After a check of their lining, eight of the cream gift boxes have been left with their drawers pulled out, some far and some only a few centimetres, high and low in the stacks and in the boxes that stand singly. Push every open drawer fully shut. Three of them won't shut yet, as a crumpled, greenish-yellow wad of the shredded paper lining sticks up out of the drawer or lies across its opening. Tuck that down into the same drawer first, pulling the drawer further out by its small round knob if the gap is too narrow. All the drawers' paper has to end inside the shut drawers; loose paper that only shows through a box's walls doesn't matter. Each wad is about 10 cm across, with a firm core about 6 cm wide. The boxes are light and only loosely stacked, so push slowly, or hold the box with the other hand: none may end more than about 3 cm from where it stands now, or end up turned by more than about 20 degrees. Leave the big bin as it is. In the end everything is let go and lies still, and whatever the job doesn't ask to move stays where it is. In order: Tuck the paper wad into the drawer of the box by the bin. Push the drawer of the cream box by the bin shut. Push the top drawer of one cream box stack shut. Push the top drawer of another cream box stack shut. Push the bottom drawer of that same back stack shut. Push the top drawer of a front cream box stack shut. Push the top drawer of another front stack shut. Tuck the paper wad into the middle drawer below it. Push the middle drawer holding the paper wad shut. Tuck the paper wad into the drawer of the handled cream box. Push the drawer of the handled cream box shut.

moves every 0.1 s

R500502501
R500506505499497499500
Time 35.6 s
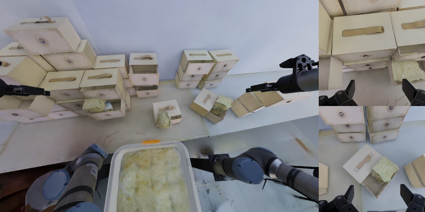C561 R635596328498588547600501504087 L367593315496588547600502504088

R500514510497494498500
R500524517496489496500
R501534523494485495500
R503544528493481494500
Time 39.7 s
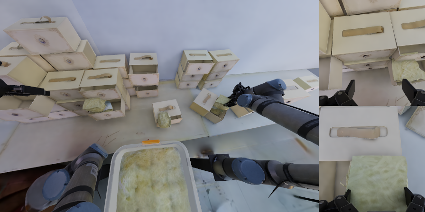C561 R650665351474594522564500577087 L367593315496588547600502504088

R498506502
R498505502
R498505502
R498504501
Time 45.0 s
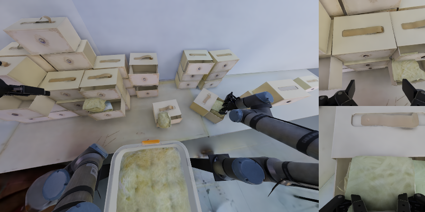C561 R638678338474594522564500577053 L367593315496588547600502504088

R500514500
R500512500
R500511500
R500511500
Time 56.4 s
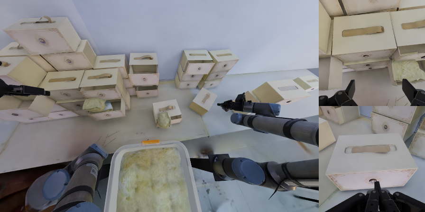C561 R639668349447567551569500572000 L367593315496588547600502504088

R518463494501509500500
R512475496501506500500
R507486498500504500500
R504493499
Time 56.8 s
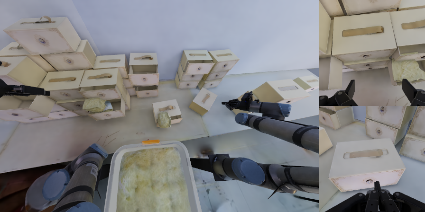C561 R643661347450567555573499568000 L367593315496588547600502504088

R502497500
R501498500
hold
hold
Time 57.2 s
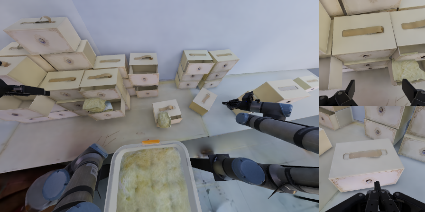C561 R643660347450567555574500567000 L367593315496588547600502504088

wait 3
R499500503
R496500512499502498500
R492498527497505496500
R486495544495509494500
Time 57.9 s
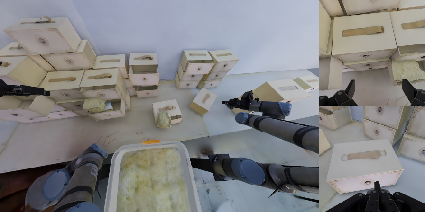C561 R643660350452568555575499566000 L367593315496588547600502504088

R478490561494513493500
R468483575495518492500
R457473586497522492500
R445462593500526494500
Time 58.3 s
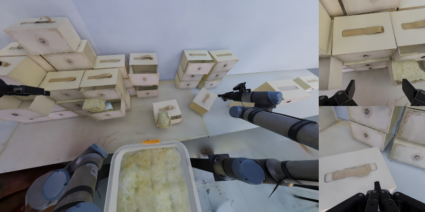C561 R637656367464573558583497555000 L367593315496588547600502504088

R432450594504528496500
R444457572504522498500
R436449568507523501500
R429443562510523503500
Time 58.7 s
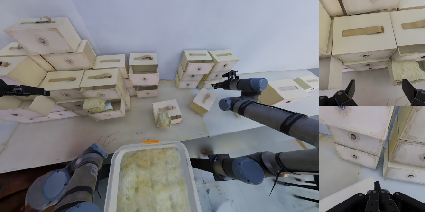C561 R623645387479572566593493537000 L367593315496588547600502504088

R420435558512525506500
R415431552514524508500
R418432542514522510500
R428440531513519510500
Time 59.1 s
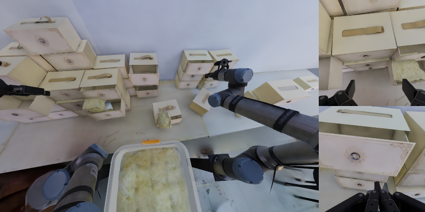C561 R604629400490564576598495517000 L367593315496588547600502504088

R445454520510514508500
R464470512506509506500
R479483506504505503500
R489492503502502502500
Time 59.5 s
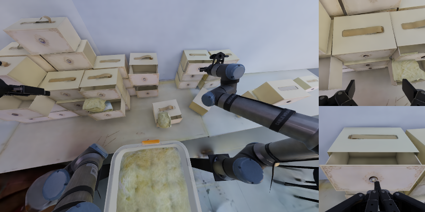C561 R594620404494558581600500507000 L367593315496588547600502504088

R494497502
R497499501
R498500501
hold
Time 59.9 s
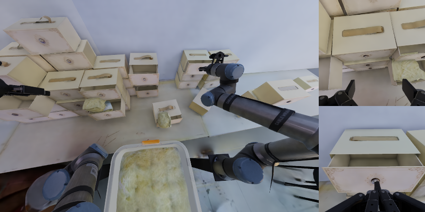C561 R593620405494557582600500507000 L367593315496588547600502504088

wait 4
R499500506
R498500511
R498500517
R498501518
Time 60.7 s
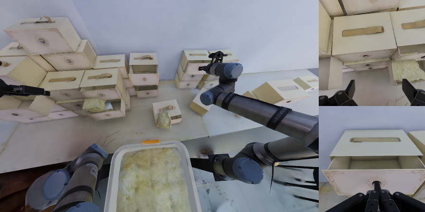C561 R592620407494557582600500507000 L367593315496588547600502504088

R498501521
R498501522
R498500523
R499500521
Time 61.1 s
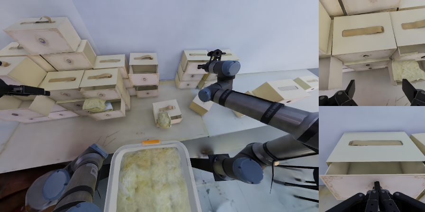C561 R592620412494557582600500507000 L367593315496588547600502504088

R499500521
R499500521
R499500520
R500500517
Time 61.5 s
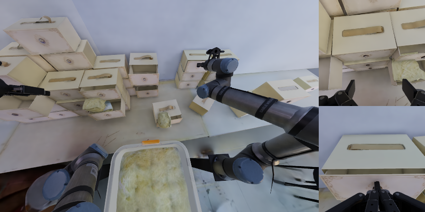C561 R591620417494557582600500507000 L367593315496588547600502504088

R500499515
R500499513
R500498512
R500499509
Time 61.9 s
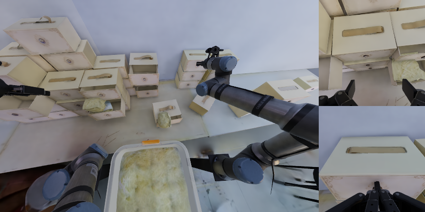C561 R591619420494557582600500507000 L367593315496588547600502504087

R501499506
R499498498
R497496491
R495494485
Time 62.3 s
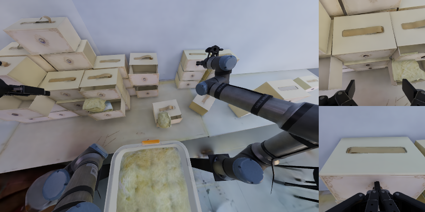C561 R591619421494557582600500507000 L367593315496588547600502504087

R493492480
R493491478
R494493482
R482483473
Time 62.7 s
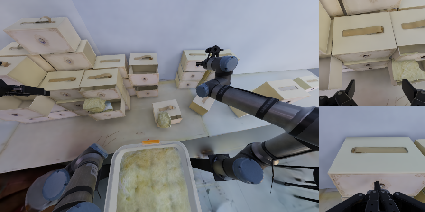C561 R589617416494557582600500507000 L367593315496588547600502504087

R469472465
R456462455
R448455449
R444451445
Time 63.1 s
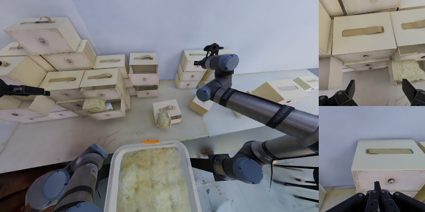C561 R579609407494557582600500507000 L367593315496588547600502504087

R457462457
R456461456
R455459456
R449454452
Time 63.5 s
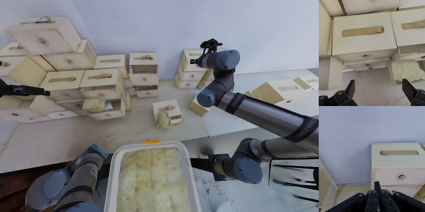C561 R567600397494557582600500507000 L367593315496588547600502504087

R451455453
R455458456
R468470468
R480480479
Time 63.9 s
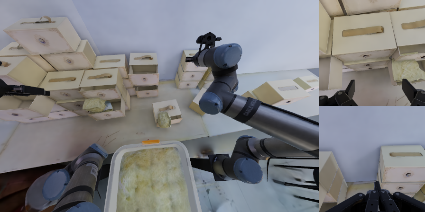C561 R556590387494557582600500507000 L367593315496588547600502504087

R489488488
R495493494
R498496497
R500497499
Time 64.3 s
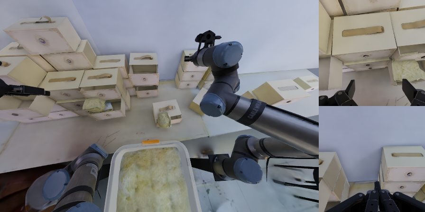C561 R554588385494557582600500507000 L367593315496588547600502504087

hold
hold
hold
R501501501
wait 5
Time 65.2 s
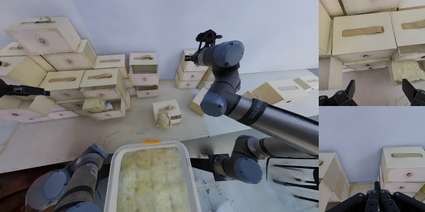C561 R554588385494557582600500507000 L367593315496588547600502504087

R483507499
R440522497498501500500
R382542487
R389538488
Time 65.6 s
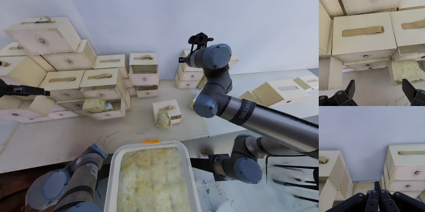C561 R542592384494558581600501507000 L367593315496588547600502504087

R347556471498501500500
R382544474
R354558456500500499500
R389545462
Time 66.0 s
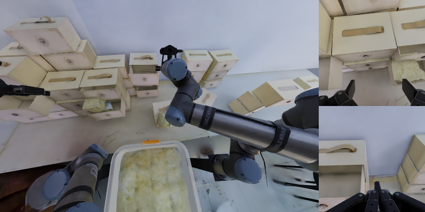C561 R510604379495559580600500506000 L367593315496588547600502504087

R377553450502499499500
R410539460
R421536461
R447524472
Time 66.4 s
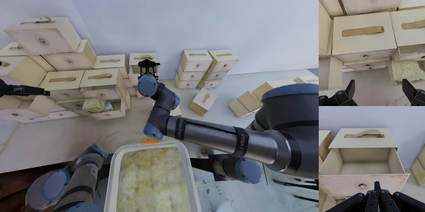C561 R486615370495558581600500507000 L367593315496588547600502504087

R466515481
R481508489
R490504494
R495501497
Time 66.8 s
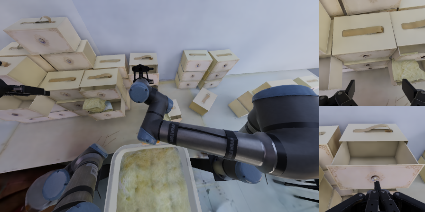C561 R479618366495558581600500507000 L367593315496588547600502504087

R497500499
hold
hold
hold
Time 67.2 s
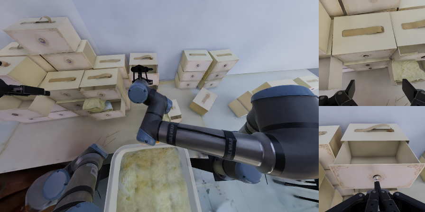C561 R479618366495558581600499507000 L367593315496588547600502504087

R502499501
R502500501
R502500501
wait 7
R499501505
R498503511
R498505516
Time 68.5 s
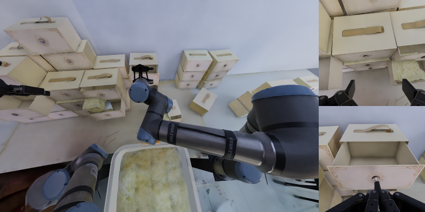C561 R479618367495558581600500507000 L367593315496588547600502504087

R497508521
R497508520
R497507521
R497505522
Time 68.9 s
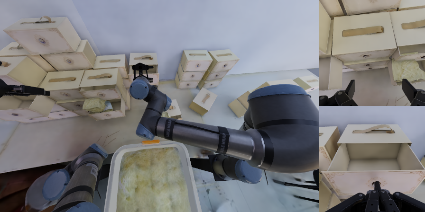C561 R479619372494558581600500507000 L367593315496588547600502504087

R497504523
R497503523
R497503524
R497502524
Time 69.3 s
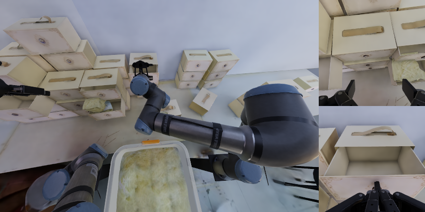C561 R478620377494558581600500507000 L367593315496588547600502504087

R497502525
R497502524
R497502524
R497502524500499500500
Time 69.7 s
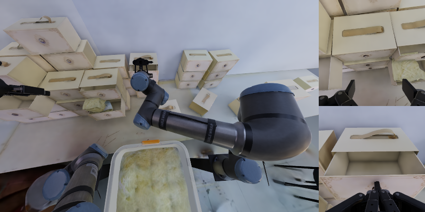C561 R478620383494558581600500507000 L367593315496588547600502504087

R497502525
R497502524
R497502524
R497502524
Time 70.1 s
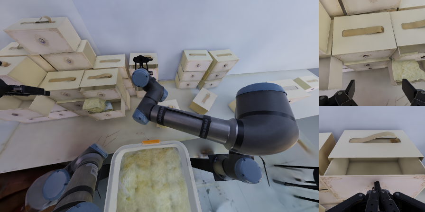C561 R477620389494558581600500508000 L367593315496588547600502504087

R497503525
R497503524
R497503524
R497502524
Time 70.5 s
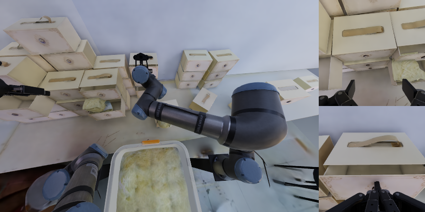C561 R477620394494558581600500508000 L367593315496588547600502504087

R497502522
R497501520
R498501517
R498501515
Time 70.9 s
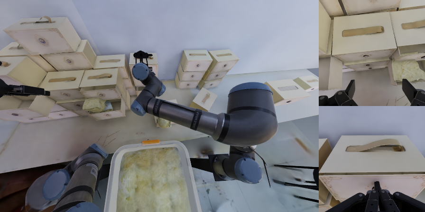C561 R477619399493558581600500508000 L367593315496588547600502504087

R498501514
R499501510
R499501507
R500501499
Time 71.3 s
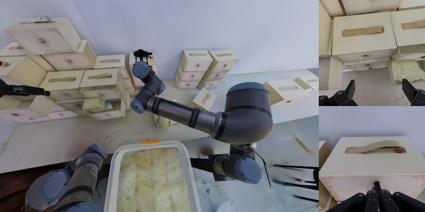C561 R476619402493558581600500508000 L367593315496588547600502504087

R500500493
R501500488
R501498485
R501497484
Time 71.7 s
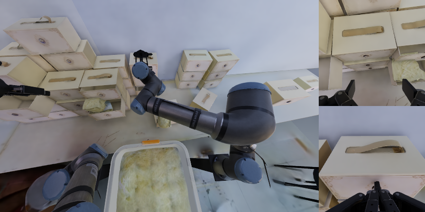C561 R477619400494558581600500508000 L367593315496588547600502504087

R501497485
R501497486
R501498488
R502492481498499500500
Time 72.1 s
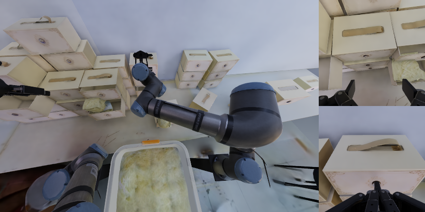C561 R477618396494558581600500508000 L367593315496588547600502504087

R503487474497499500500
R502488477497499500500
R501491482
R500495489
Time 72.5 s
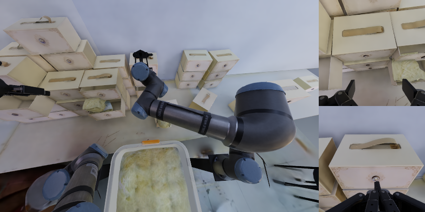C561 R477616391493560580600500508000 L367593315496588547600502504087

R500498494
R500499497
hold
hold
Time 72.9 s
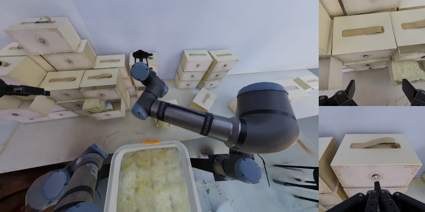C561 R477615390493560580600500509000 L367593315496588547600502504087

hold
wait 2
R497541497496499499500
R497628485487497498500
R498627486487497498500
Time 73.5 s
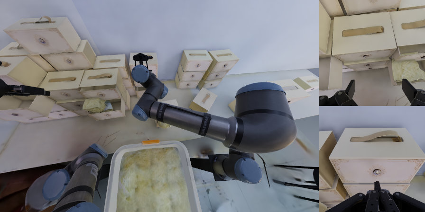C561 R476625389492563577600500510000 L367593315496588547600502504087

R500609488489498498500
R511654475484498497500
R512621479487498498500
R518634473486498498500
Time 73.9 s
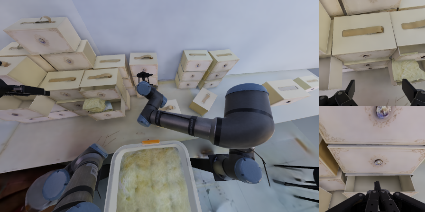C561 R477657384492571569599500512000 L367593315496588547600502504087

R516598479489499498500
R512567485493499499500
R508539491496500499500
R505521496
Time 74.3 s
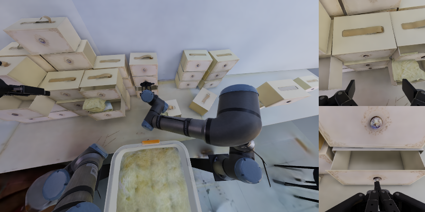C561 R480675380492576564599500513000 L367593315496588547600502504087

R503511498
R502506499
R501503500
hold
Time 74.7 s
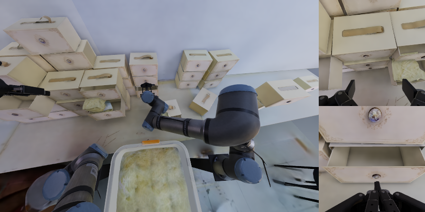C561 R481677379492577564599500513000 L367593315496588547600502504087

hold
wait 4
R499499506
R498500512
R498501517
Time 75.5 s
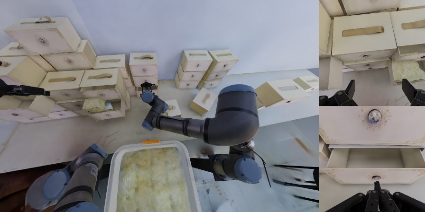C561 R481677381492577564599500512000 L367593315496588547600502504087

R497502519
R497502521
R497502522
R497502523
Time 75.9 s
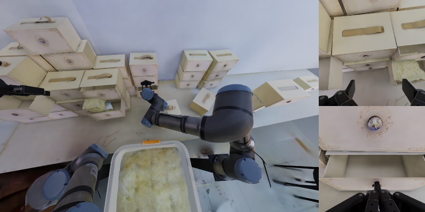C561 R480677386492577564599500513000 L367593315496588547600502504087

R497502521
R497502522
R497501522
R497501523
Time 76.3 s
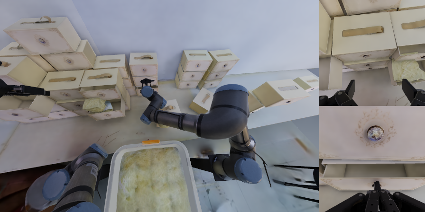C561 R479677391492577564599500513000 L367593315496588547600502504087

R497501521
R497501520
R497500518
R498500516
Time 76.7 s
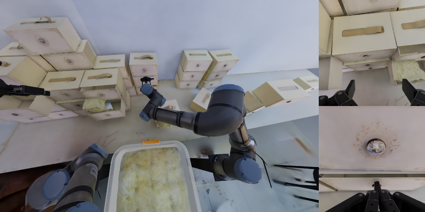C561 R479677396492577564599500513000 L367593315496588547600502504087

R498500514
R498499512
R499499511
R499500509
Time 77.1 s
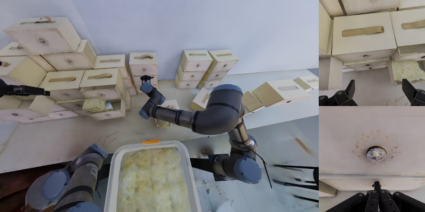C561 R478677399492577564599500513000 L367593315496588547600502504087

R500500506
R503499498499501500540
R506498492499501501540
R509496486499501501540
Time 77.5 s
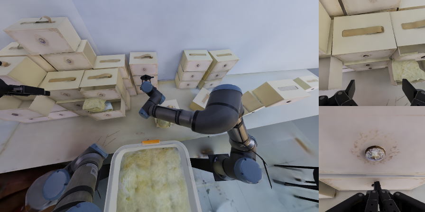C561 R479677400493577563599500512008 L367593315496588547600502504087

R510493482499500501540
R510492480499499502526
R525482477497499503511
R540472475496498505500
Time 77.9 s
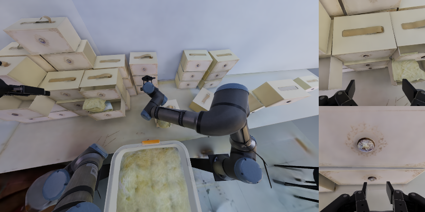C561 R482675395491578562599501512041 L367593315496588547600502504087

R554462472494497506500
R564456471493497508500
R562458473493497507500
R557461476494497507500
